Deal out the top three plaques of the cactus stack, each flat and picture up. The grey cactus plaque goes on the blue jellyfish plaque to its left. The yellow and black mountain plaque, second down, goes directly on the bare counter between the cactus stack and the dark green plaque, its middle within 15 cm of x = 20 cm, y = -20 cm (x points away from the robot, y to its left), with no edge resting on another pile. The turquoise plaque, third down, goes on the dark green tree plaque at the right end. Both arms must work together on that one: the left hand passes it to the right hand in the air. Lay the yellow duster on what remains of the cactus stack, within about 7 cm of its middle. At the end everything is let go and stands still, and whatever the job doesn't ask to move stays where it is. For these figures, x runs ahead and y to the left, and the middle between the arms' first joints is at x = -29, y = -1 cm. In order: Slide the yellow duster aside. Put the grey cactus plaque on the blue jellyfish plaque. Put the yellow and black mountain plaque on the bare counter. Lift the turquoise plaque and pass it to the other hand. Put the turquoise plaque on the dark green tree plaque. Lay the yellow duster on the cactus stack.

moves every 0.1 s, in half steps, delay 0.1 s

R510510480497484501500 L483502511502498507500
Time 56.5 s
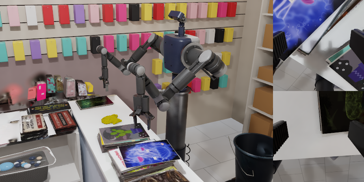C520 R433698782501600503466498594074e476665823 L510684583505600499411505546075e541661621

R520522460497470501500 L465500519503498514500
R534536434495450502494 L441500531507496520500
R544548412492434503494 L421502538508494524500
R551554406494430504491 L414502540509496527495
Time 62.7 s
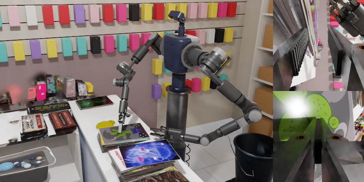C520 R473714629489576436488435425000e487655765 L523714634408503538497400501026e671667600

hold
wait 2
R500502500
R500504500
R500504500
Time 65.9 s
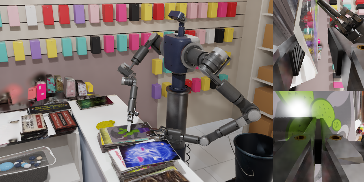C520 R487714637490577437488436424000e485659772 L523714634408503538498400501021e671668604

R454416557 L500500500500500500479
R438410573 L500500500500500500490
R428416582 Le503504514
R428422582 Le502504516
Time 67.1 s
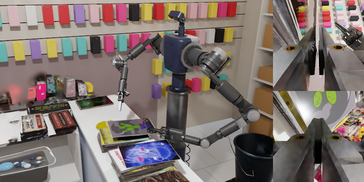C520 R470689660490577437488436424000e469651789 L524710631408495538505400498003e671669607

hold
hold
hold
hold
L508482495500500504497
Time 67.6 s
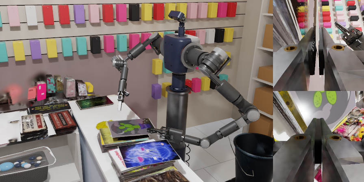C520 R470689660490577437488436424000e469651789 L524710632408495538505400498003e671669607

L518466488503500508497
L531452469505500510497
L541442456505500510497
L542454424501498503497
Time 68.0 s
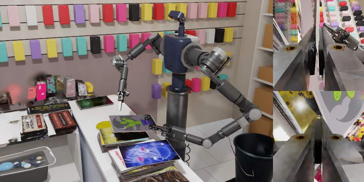C520 R470689660490577437488436424000e469651789 L529699626408486537513401495003e674665604

L539470397e525452458
L537482386496500494497
L534488383494500489497
L532488384494500489497
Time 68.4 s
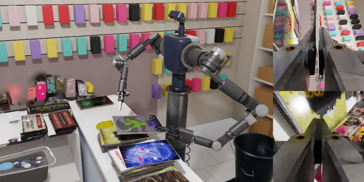C520 R470689660490577437488436424000e469651789 L537694602407490536509401496003e677656595

L534488384493500491497
L533492382493500491497
L533494382495500490497
L531498381497500492497e481470450
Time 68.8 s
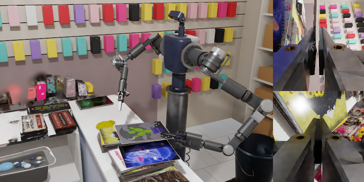C520 R470689660490577437488436424000e469651789 L543691578407497536503400498003e677646583

L531506381496502494497e469480447
L522508404495502496497
L515508428
L507514464494500487497
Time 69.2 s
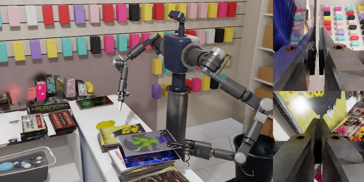C520 R470689660490577437488436424000e469651789 L549692558407500537500400501003e673641575

L500522489490500477497
L500510504492502477514
L500500504495502481509
L498504506490502475517
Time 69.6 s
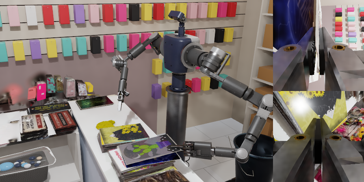C520 R470689660490577437488436424000e469651789 L549695556408516536485401506012e674633572

L495512507487502467510
L502514507486502469512
L506516507487502473506
L518512498493502484500
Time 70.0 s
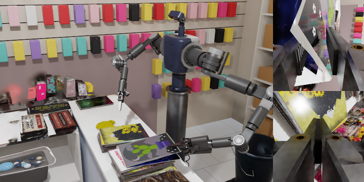C520 R470689660490577437488436424000e469651789 L548698556414539533463408515024e677623570

L528506494
L538506485
L543504482
L547500479501498503500
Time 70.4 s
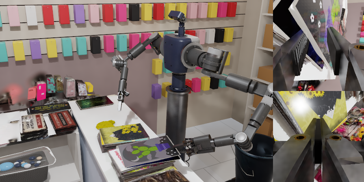C520 R470689660490577437488436424000e469651789 L555698554416541534462409516024e678619570

L546494481
L527498487
L508502495
hold
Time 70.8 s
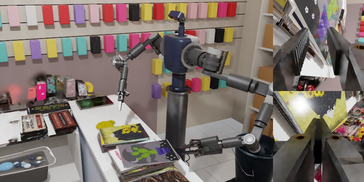C520 R470689660490577437488436424000e469651789 L560697552415540534463408515024e681620573

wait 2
L519502524505500510500
L535502548509500521500
L530518584513500528500
L514530615514500531500
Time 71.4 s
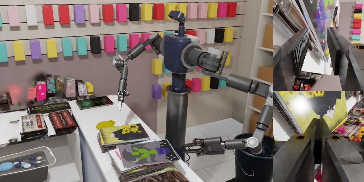C520 R470689660490577437488436424000e469651789 L566699562411527537475404512024e683626579

L485540623514500525500
L462546620510500519500
R503520475 L451544621509502516500
R504536450 L449542622509502516500
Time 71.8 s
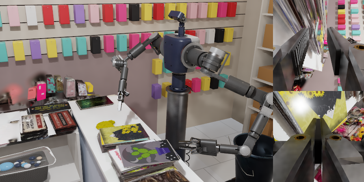C520 R470689658489576436488435425000e471651786 L561709588409511539490401505024e684642590

R511562416 L437532619506502513500
R514580392 L428524616505504508500
R522582397 L418510612506506507500
R525576413 L411504609504506506500
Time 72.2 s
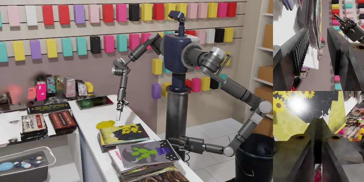C520 R470703638489576436488435425000e478653774 L547715612410505542496400502024e679656598

R523560440 L415498594
R521548463 L422496579
R511532483 L429494567
R507522494 L431494561
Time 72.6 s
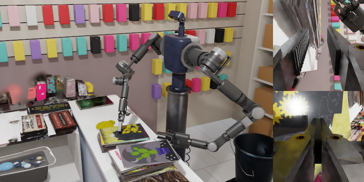C520 R473713630489576436488435425000e485654766 L531716629410503544497400502024e673665603

R503514499 L449494545
R502512501e493494502 L466494528
R502508501e493492502 L482496512
R499504502 L494496504
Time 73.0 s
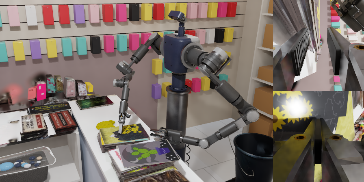C520 R473715629489576436488435425000e485655765 L523716636410503544498400501024e669670606

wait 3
R501504503 L499500502
R501506503 L497502503
R507504503 L486500514
R513504505 L475500525
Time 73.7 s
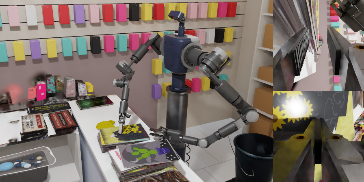C520 R474715629489576436488435425000e485655766 L522716637410503544498400501024e668671606

R529502513 L482498519
R543502521 L493498506
R551502524
R552502522
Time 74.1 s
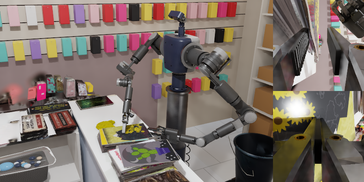C520 R482715632489576436488435425000e486657768 L520716639410502544498400501024e667673607

R537504516
R522504510
R509504505 L506500502e507500516
R503502503e491494501 L511500504e510498519
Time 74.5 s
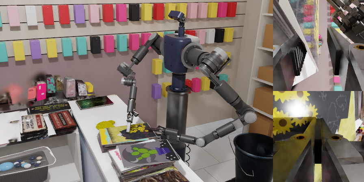C520 R486715634489576435488434425000e486659770 L520715640410502544498400501024e667673608

Re491492501 L508500501
hold
hold
hold
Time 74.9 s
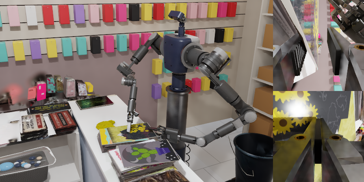C520 R487715635489576435488435425000e485658770 L521715640410502544498400501024e668673609

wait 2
R493464497 L500500500500500500487
R487424495 L500500500500500500487
R472392483 L500500500500500500479
R461380474 L500500500500500500490
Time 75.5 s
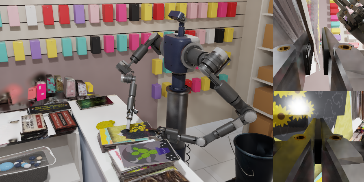C520 R484706635490578438488437423000e482653768 L521716640410502544498400501003e668673609

R466408476
R475440482
R488472491 L497488503502500505500
R497490497 L495476509505500508497
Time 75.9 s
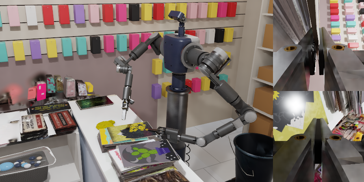C520 R479692631489577437488436424000e479645764 L521715641410501544499400501003e668673610

L493476508505500508497
Re489488502 L493478506505500510497e491514524
Re489488502 L495486502502500505497e494510521
L496496499
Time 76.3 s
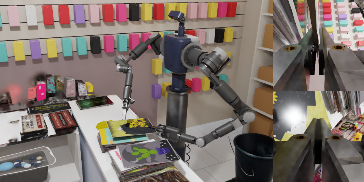C520 R480691631490576436488435425000e478644764 L520711642410495544505400497003e667674613

hold
hold
hold
L485496522
L472494545
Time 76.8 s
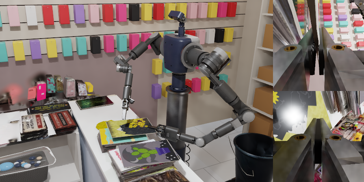C520 R480691631490576436488435424000e478644764 L519711643410496544504400498003e666676616

L451488578500502500497
L436482600
L431478608500502500497
L430476610501502498497
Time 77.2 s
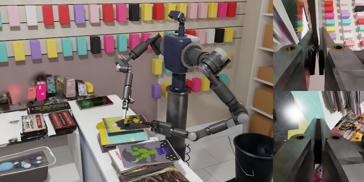C520 R480691631489576436488435424000e478644764 L508710662411497545502400499003e659681623

L430480610
L432484611500500500497
L433492613
L435496614501498498497
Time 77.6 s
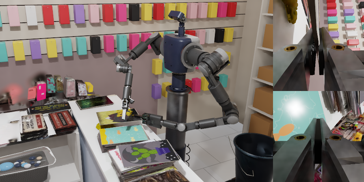C520 R480691631490576436488435424000e478644764 L494708685411499545501400500003e648687636

L435498614
L435498614
L433500613503498499497
L433502613
